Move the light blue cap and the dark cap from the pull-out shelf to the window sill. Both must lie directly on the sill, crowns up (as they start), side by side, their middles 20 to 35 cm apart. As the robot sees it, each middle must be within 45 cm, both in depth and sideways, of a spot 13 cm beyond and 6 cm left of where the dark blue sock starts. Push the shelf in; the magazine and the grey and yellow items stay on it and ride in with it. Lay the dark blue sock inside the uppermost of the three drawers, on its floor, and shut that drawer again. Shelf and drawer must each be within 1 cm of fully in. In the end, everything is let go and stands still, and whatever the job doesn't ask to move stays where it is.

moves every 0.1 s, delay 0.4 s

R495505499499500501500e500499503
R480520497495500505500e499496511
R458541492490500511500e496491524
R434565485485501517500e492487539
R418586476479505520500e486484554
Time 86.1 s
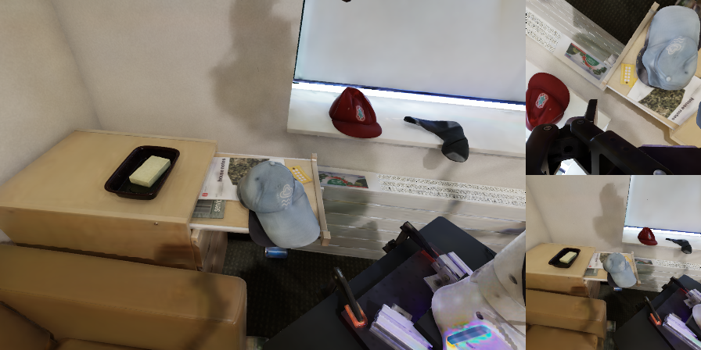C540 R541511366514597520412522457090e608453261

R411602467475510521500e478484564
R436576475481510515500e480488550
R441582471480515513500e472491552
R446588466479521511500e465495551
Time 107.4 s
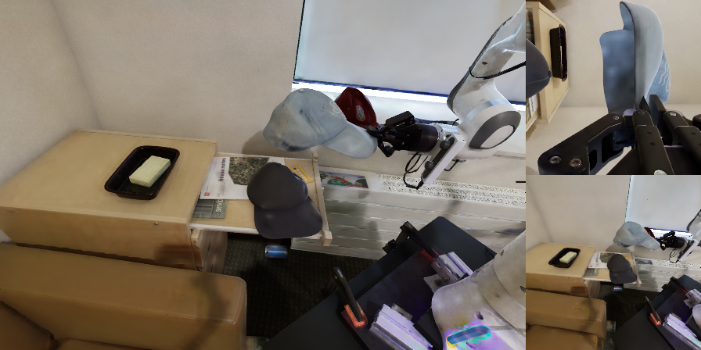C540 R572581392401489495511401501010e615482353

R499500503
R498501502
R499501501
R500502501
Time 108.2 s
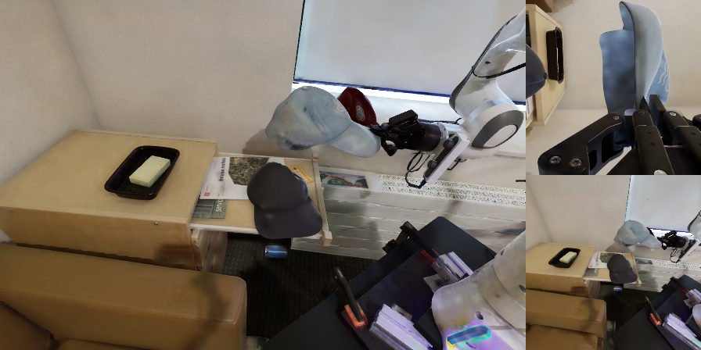C540 R573579391401488494512401500010e616482353

hold
hold
hold
hold
R514499503500505500490
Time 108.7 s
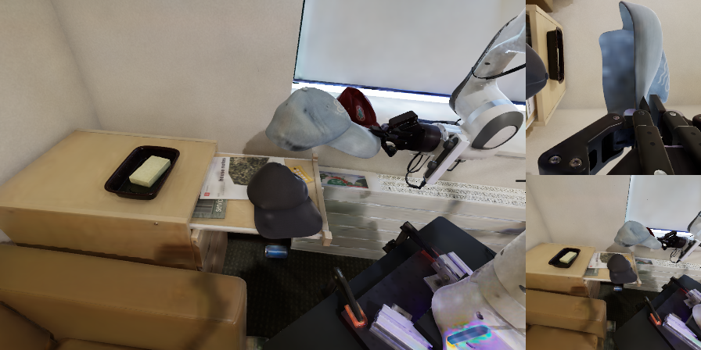C540 R574580391401488494512401501010e617482353

R529499505500509500490
R543499508500513500490
R538499507500512500490
R540499508500514501490
R540500509500514501490
R542500510501516501490
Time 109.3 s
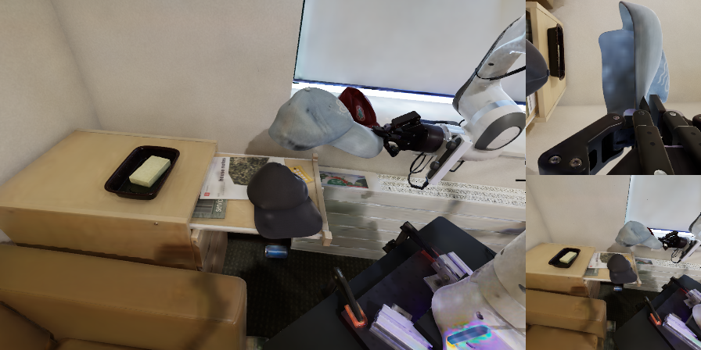C540 R577580392401488497512401500010e619483352

R533500510501513501490
R536500511501514501490
R538500512501515500490
R544501513501516500490
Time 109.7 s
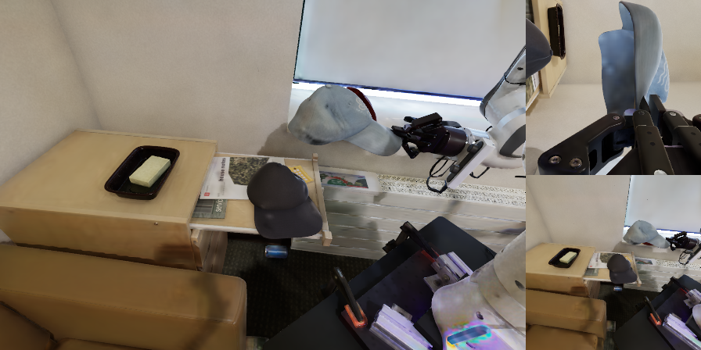C540 R590580393401488509512401500010e625483350

R535500511501513500490
R538500511501514501490
R540500512501515501490
R545501513501516501490
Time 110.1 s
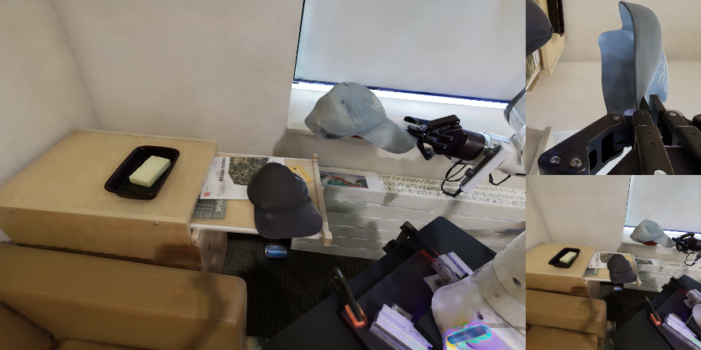C540 R601580395403488521512401498010e629483348

R537501511501513501490
R539500511500514500490
R541500512500514500490
R546500514500516500490
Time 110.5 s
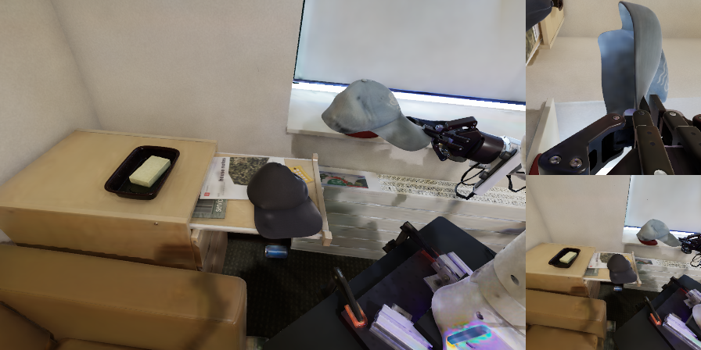C540 R612580397406487533512401496010e634484346

R537500511501513500490
R540500510501513501490
R542501511500514501490
R548501513500516501490
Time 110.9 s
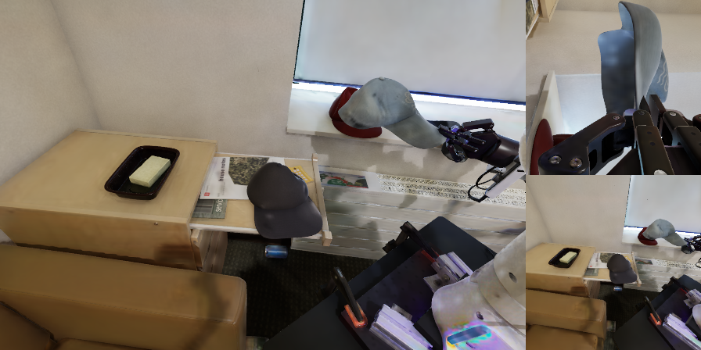C540 R624580399411487544512401495010e638485344

R539501510500513500490
R541501509501513500490
R543501510501514500490
R549501512500516500490
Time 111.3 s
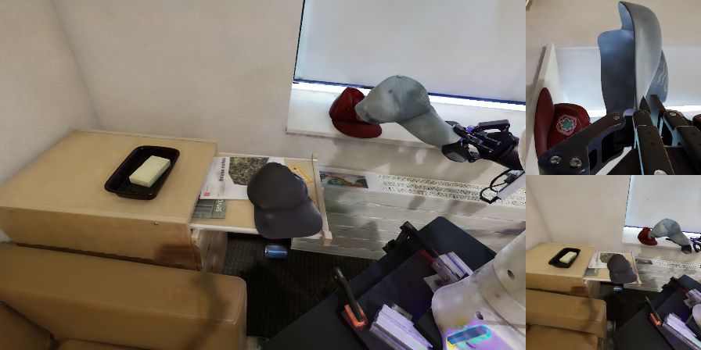C540 R635580401417486554512401493010e642486342

R539501510500513500490
R541502509500513500490
R543503510500514499490
R549503512500515499490
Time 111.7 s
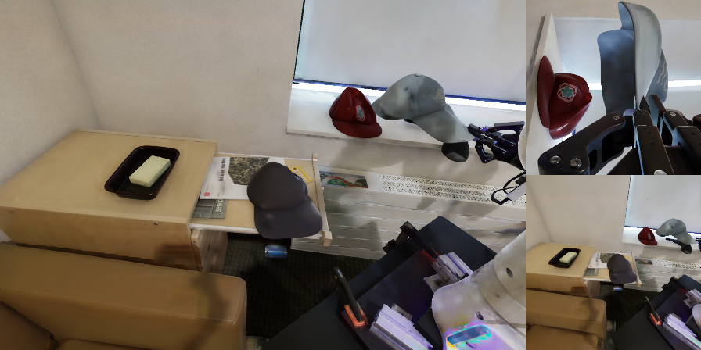C540 R647580403424486564511401491010e645488339

R540504509499513499490
R543505509499513499490
R545506511498514499490
R551507513498516498490
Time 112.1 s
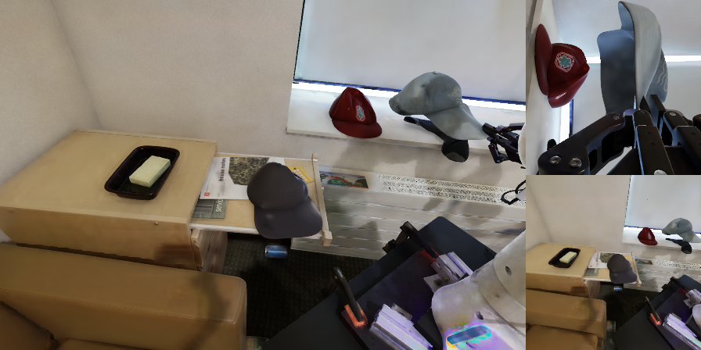C540 R658580405433485572511401489010e648489338

R541506511498513498490
R543506510498514498490
R546506510498515499490
R552507512498516499490
